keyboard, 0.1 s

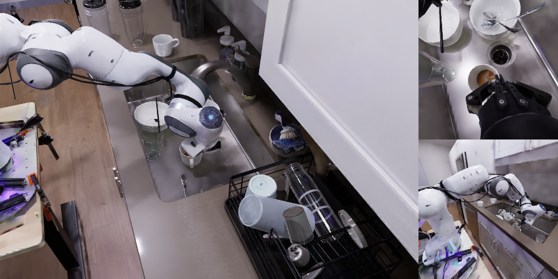R -28 932 852, -10 89 45, 99 10 2, 6. Camera 805, 0 72 70, 100 0 0

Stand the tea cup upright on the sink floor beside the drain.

> f3 x6
